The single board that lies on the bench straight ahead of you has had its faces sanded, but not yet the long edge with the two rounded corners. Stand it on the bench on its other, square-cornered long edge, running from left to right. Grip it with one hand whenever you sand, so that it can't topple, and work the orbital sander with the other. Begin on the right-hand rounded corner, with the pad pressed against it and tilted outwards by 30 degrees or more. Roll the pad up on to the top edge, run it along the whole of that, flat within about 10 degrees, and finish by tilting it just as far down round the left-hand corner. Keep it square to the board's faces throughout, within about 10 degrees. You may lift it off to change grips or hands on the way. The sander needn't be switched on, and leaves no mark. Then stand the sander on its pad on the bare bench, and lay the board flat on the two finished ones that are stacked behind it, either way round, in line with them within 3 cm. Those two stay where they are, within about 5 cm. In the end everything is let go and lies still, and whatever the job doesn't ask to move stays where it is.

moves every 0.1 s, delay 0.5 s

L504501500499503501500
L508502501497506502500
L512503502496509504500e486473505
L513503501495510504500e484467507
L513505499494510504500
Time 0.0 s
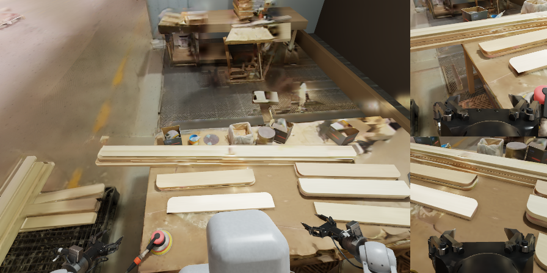C544 R612748364464560571590501544088e616717222 L385748348522557579596503471089e403711206

L513504501495510504500
L514503502496510504500
L514503502496511505500e486478512
L514503501495511505500e485477513
L515505500494511504500
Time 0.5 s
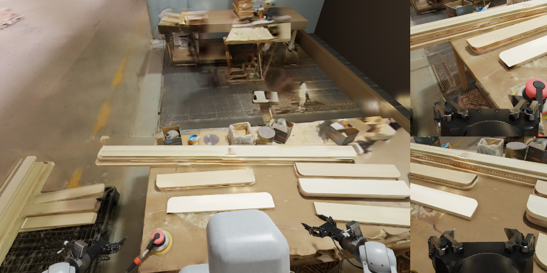C544 R612748364464560571590501544088e616717222 L390749348528561574592505461089e399704208

L514504501495510504500
L514504501495510504500
L515503501495511504500
L515503502496511504500
L514503502496510504500
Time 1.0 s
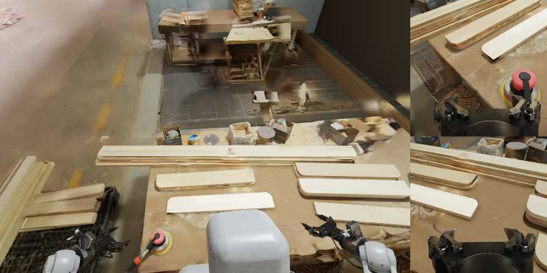C544 R612748364464560571590501544088e616717222 L398751348536570561581509442089e391695215

L514503501495511504500
L515503501495511504500e484504521
L514503502495510504500e485506521
L515502503496510504500
L515503503496510504500
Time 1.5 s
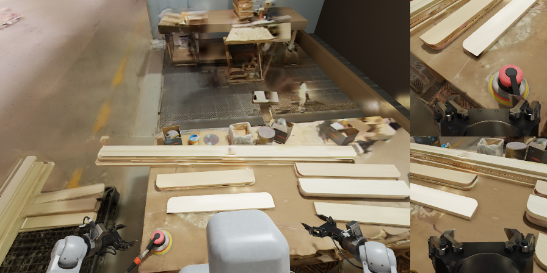C544 R612748364464560571590501544088e616717222 L405753349540578548568510427089e384692224

L510502501498507503500
L510503501498506502500
L512505500497507503500
L514505501496508503500
L513505501496508502500
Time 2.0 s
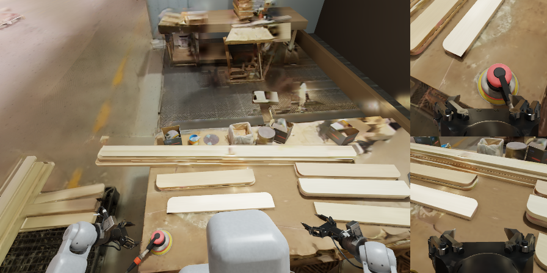C544 R612748364464560571590501544088e616717222 L411754349541585534553508415089e378693234

L509503501498505502500
L507503500498504502500
L509504500498504501500
L510504501498505501500
L508504500498504502500
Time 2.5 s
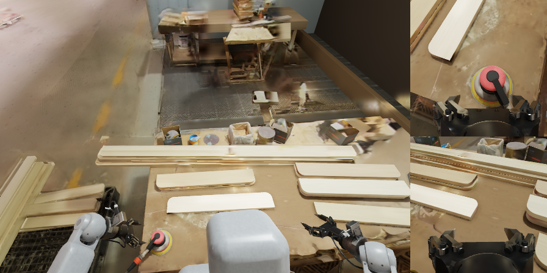C544 R612748364464560571590501544088e616717222 L417756349541588524541506409089e374692242

L507503500498504501500
L507503499499503501500
L506503500499503501500
L506503500499503501500e497505509
L505503500499503501500
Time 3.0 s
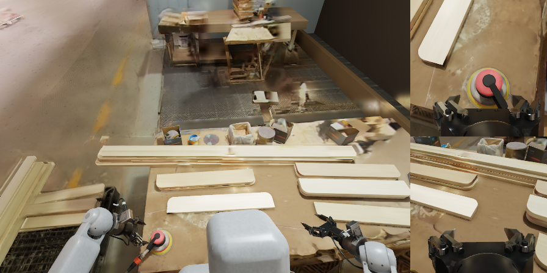C544 R612748364464560571590501544088e616717222 L421758350539590518535504406089e371693249

L505501501499502501500
L504501500
L505501500499502500500
L505502500499503501500
L505502500499503501500
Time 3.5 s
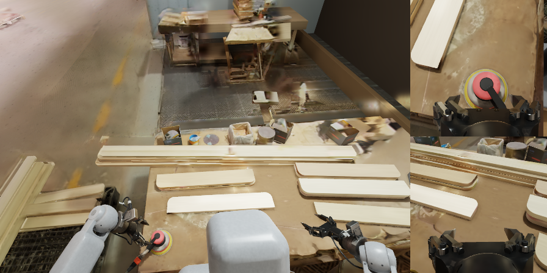C544 R612748364464560571590501544088e616717222 L423760350538591515530503405089e370694253

L505502500
L505503499499502501500
L505503499498503501500
L505503499498503500500
L502502500
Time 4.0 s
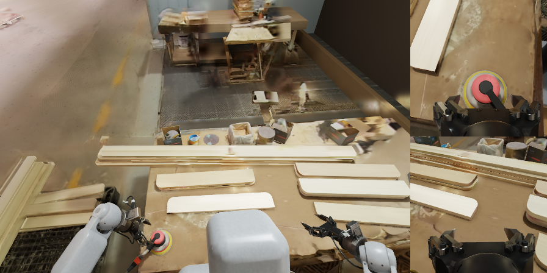C544 R612748364464560571590501544088e616717222 L425760350537592512526502404089e369694257

hold
hold
hold
L501505500
L502510501
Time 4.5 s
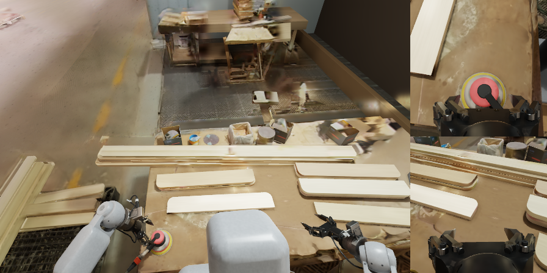C544 R612748364464560571590501544088e616717222 L427761350537593509523501403089e369694260

L503514501
L504514500
L504513499
L504511500
L504511500
L504510500
L503509499
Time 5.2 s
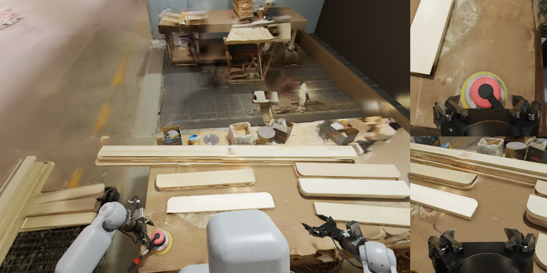C544 R612748364464560571590501544088e616717222 L428765351537593509523500403089e369694261

L503506500
L503506500
L503506500
L503506499
L503505500
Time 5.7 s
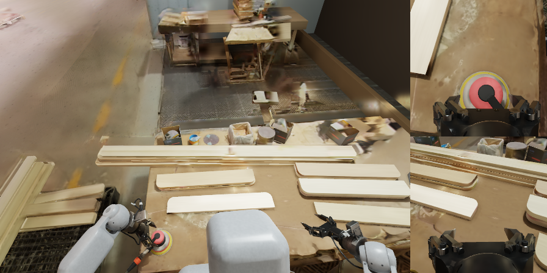C544 R612748364464560571590501544088e616717222 L429771351537593509523500403089e368694262

L502503500500500500460
L502501499500500500460
L501500499500500500460
L500500501501500500460
L500500501501500500460
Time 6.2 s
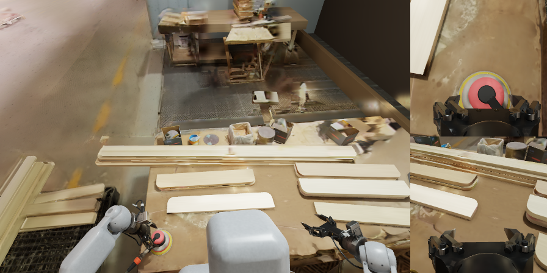C544 R612748364464560571590501544088e616717222 L430774351537593509523500403089e368694263

L500500501501500500460
L500494501
L500488501
L500483501
L500484503
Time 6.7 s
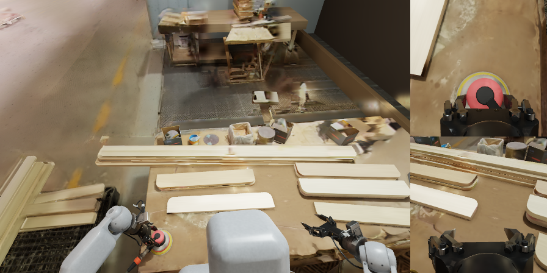C544 R612748364464560571590501544088e616717222 L430774351537593508523500403063e368694263

L500490503
L501495502
L501496501
L501496501
L501496501
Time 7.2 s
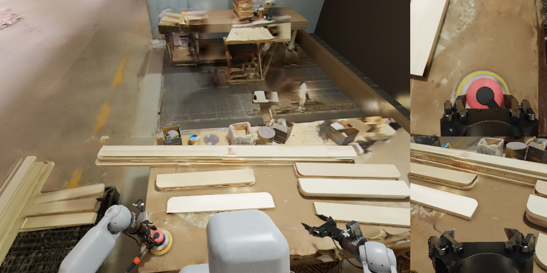C544 R612748364464560571590501544088e616717222 L430772350537593508523500403063e368694262

L501496501
L500497501
hold
hold
hold
hold
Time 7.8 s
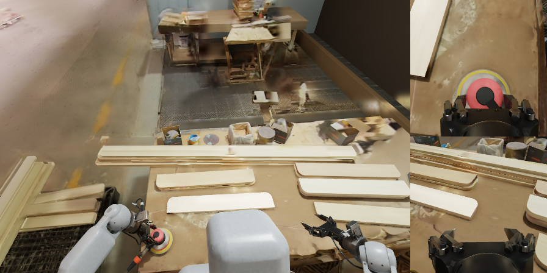C544 R612748364464560571590501544088e616717222 L430770351537593509523500403063e368694262

R498503505499499500460 L504499503
R495506509499498499460 L508498506
R494506510499498499460e512479507 L510498507
R495507510499499499460e513472507 L509499507
R495509509498498498460 L510499507
R494508510498498499467 L510498507
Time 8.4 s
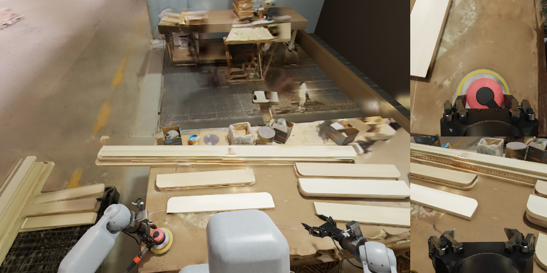C544 R612748364464560571590501544083e616716223 L430769351537593509523500403063e368694263

R494508511498498499484e513481514 L510498507
R494508511e514476514 L510499507
R495509510498498498500 L510499507
R495508510498498499500 L510498507
R496506508498498499500 L508498506
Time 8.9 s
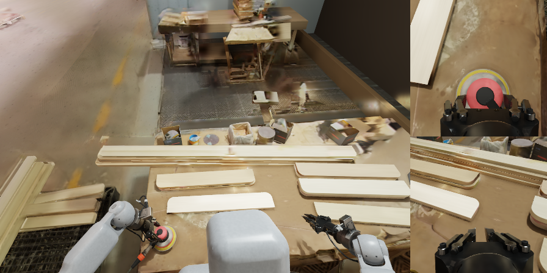C544 R610752369463562569588500547009e622709227 L435769354537593509523500403063e368695267

R496507508e509482513 L508499506500499501490
R495507510499499499500e510479516 L509499507500498501490
R495509509498498498500 L510499507500497501490
R495507511498498499500 L509498507500496502490
R495508512498498499500 L508498507500495503490e507445517
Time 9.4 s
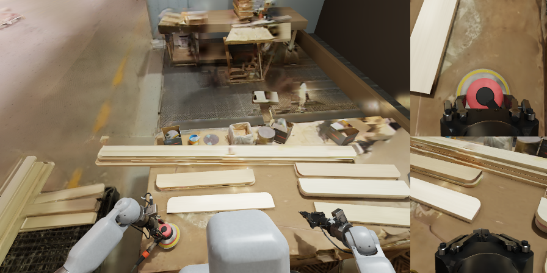C544 R607755375462565566587500550000e629702234 L440768356537593509523500403063e367695273

R495508511498498499500e509490519 L507498507499494503490e508445517
R495507509e507490517 L503498506500495503490e509455513
R495507510499498499500 L502500505500493503490
R495508511499498499500 L508501503500489501490
R496507510499498499500 L507501500500490501490e514461508
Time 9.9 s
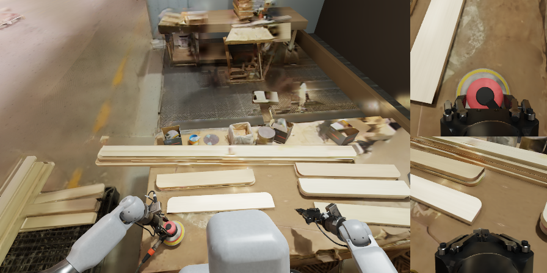C544 R604759381461567563585500553000e634697242 L446767359539592510525500403063e368688278

R496507509498498499500 L506502500499489501490e514466509
R495508510498498498500 L507502502499488501490
R495507510 L506502501500490502490
R495508509499499499500 L508501500500490501490e512479509
R495508510498498499500 L509502499499489501490e513478511
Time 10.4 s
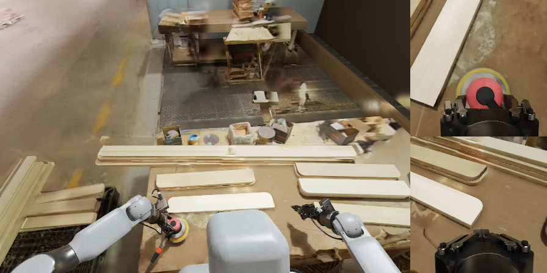C544 R602762386460569560583500555000e638695251 L450766362535592516540500408063e373667284

R495507510 L507502500500490501490
R496507510498499499500 L509503499500488501490
R496508510498498499500 L511504497499485501490e521473518
R496505507 L508503497499492501490e525467515
R497506506 L502503497499493502490
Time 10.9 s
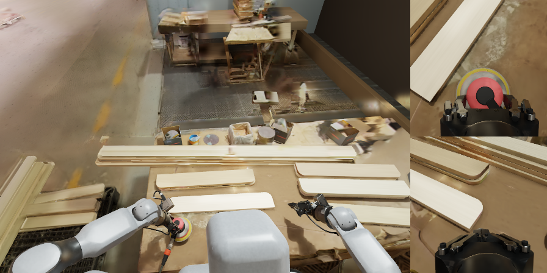C544 R599765391460571558581499558000e640695258 L455767363531593522559500419063e379655289

R496508508499499499500 L504503499499489502490
R495508509 L507503497499490502490e527474516
R496508509499499499500 L509504495499489501490e532471519
R496510509498499499500 L507505496499485502490
R495510510 L507505496499486502490
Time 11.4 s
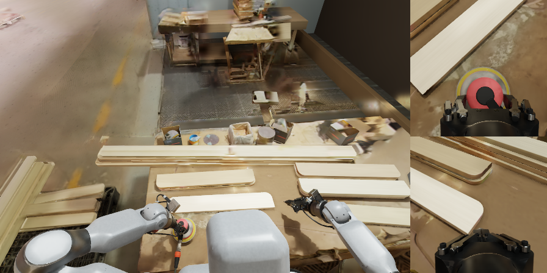C544 R597768396459573555580500560000e642695266 L459767362526593526573499432063e386645294

R496511509499499499500 L508505496499489502490
R496510507 L506504497499492502490
R496510508499499499500 L505507498500495501490
R496511508 L503511499500495501490
R497507505 L500509498
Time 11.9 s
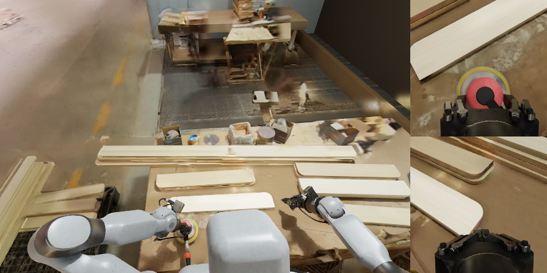C544 R595772401459575553579499562000e644695274 L464769360517594530589499454063e399634302

R498508505499499500500 L500507499e494510508
R496510508 L499507501e491512508
R496511507 L500508500
R499506503 L499505500
R500502501 L499504498
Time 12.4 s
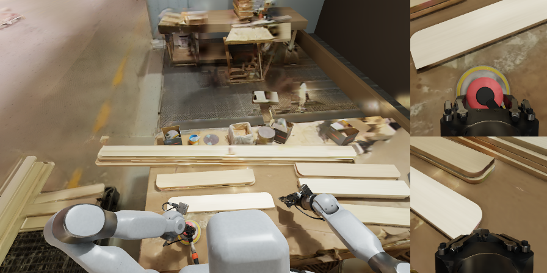C544 R592777405459576551578499563000e644695281 L467772359511594531594500466063e405633309

L499503498499500500526
L498503498499500500526
L498503498499500500523
L498503498499500501507
L498502498
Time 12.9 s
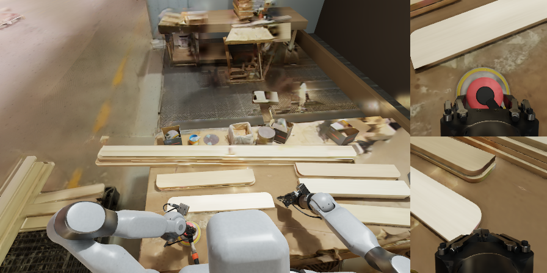C544 R591780408459576550577500564000e644695285 L467774360511594532594501466063e404635312

L498501499
hold
L499495500
L500490500
L501487502
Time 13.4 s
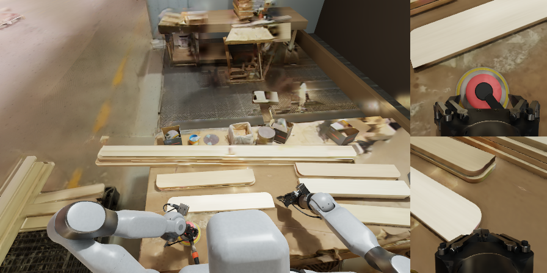C544 R591780408459576550577500564000e644695285 L467774359511594531594500466087e404636312

L501487502e490502487
L500488501e489504488
L502489501
L501492501
L500493501502500499500
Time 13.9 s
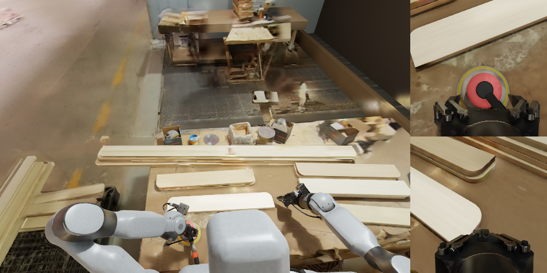C544 R591780408459576550577500564000e644695286 L466772359510595530594501466087e403635310

L499493501
L498494500502500499500
L498494500e491505491
L499495499502500500500
L500494501
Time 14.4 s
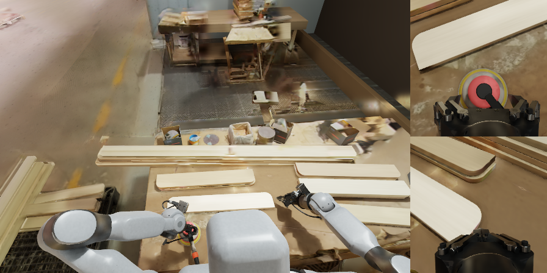C544 R591780408459576550577500564000e644695286 L466767359511594531594500466087e400635306

L500494500502500499500
L499494500
L499495499502500499500
L499495500
L499495500502500500500
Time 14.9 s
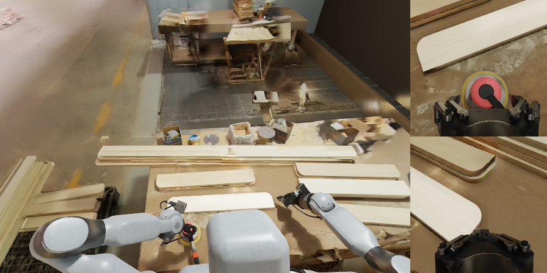C544 R591780408459576550577500564000e644695286 L465765359511593534594501467087e397636302

L499495500
L499495500502500499500
L499496500e493505492
L499498499
hold
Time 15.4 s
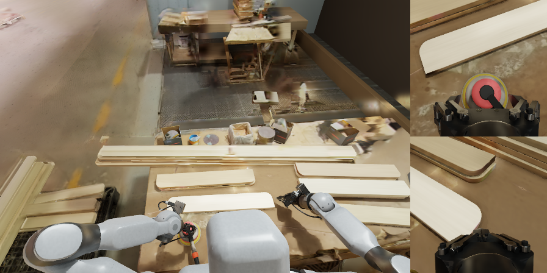C544 R591780408459576550577500564000e644695286 L465762360513592537594500467087e395637298

hold
hold
hold
R499506499 L496500501501499497469
R498512499 L492501502501497494469
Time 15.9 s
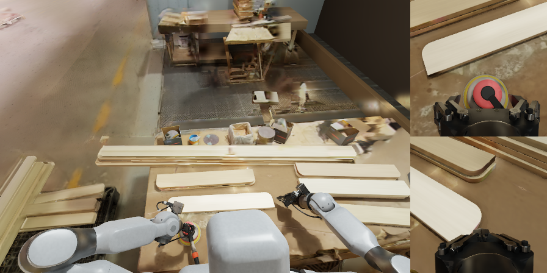C544 R591780408459576550577500564000e644695286 L464761360513591539594500467087e392638295

R495512498 L489502502501496492478
R492509499 L487502504502496491494
R490507499 L486501504501495490500
R490506498 L489501504501495492500e487518476
R489503498 L489500506502495493500e491515477
R486501498 L486501505501495492500
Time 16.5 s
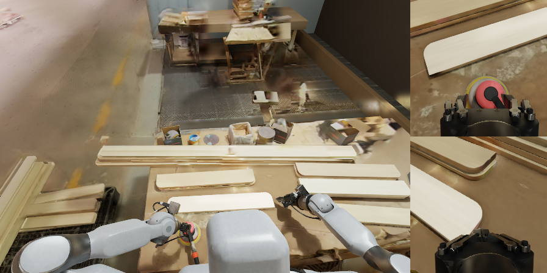C544 R591782408459576550577500564000e644695286 L463761361516590540595497468062e388642292

R481499497 L485501505501495490500
R482499497 L487500505502495492500e499507478
R483499497 L488500505502495492500e505492483
R483499497 L484502504501495493500
R480499496 L482502506501495492500
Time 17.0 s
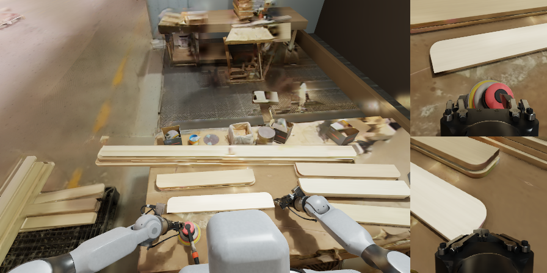C544 R588786408460576551578499563000e644695289 L457762363527586543595482475057e378655277

R482499497 L485501505502496493500
R483499497 L484501505502495493500e507489492
R483500497 L484502504501495492500e507489494
R481500496 L481503505501495492500
R482499496 L484502505501495493500
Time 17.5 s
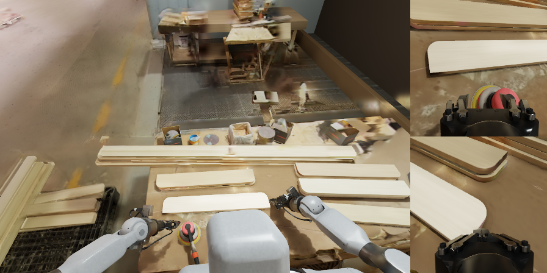C544 R581786407460576551578499563000e644695291 L451762365537580547593468481057e376660266

R483499497 L484502504501495493500
R482499497 L485501505502495492500
R481499497 L482502505502495492500
R483499496 L485502504501496493500
R484499497 L484502505501495493500
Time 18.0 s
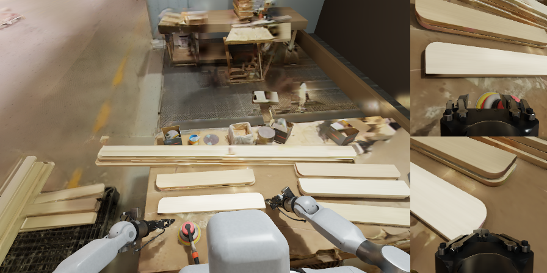C544 R575786407460576551578499563000e644695293 L445763367545572552588454487057e378657262

R483499497 L485501506502495492500
R480499496 L483502505502495491500
R483499496 L485502504501496493500
R484499497e498495510 L485503504501495493500
R483499497e497495511 L486501505502495492500
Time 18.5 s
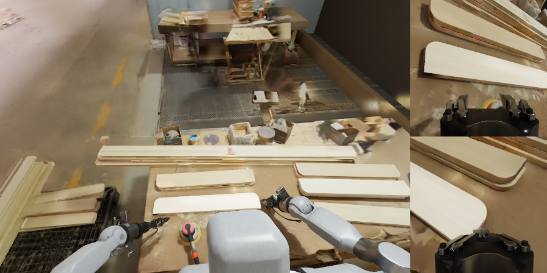C544 R568786407460576551578499563000e643696296 L439763370551564557581442492057e378657261

R481497497 L484503505502495491500
R483497497 L485502505501496493500
R484497498 L484504504501496493500
R484498498 L485503504502496492500
R483498497 L483506503501495492500
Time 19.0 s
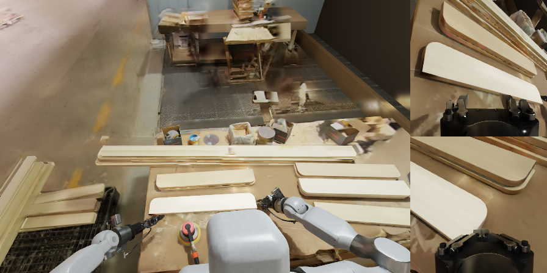C544 R562787406460577550578499563000e642695300 L433763372555555563572431496057e376660261

R483498497 L483505503501495493500
R487498498 L488504502500497496500
R488498498 L489505501500498496500
R487498498 L488504502501497494500
R484497497 L484507502501496493500
